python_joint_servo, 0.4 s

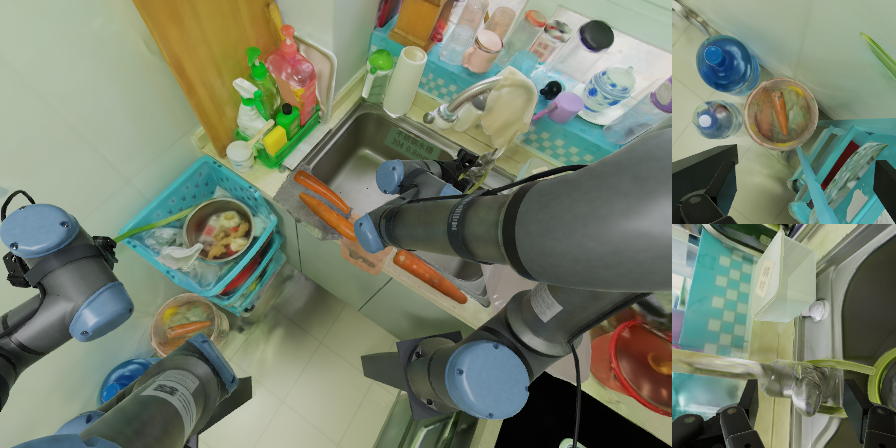R joints -68 -108 -135 -54 25 -171, 469 -514 86, 18 -91 -38, -39 29 -87, 60. L joints -59 -76 -151 -34 103 -53, 301 402 62, 2 28 -96, 100 -9 0, 88. Camera 80 -21 759, 39 -13 -91, -16 -98 8
right.servo_j([-1.180, -1.877, -2.354, -0.941, 0.436, -2.993])
right.gripper.move(0.060)
left.servo_j([-1.024, -1.330, -2.629, -0.586, 1.796, -0.931])
left.gripper.move(0.088)

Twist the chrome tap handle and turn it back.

finish()
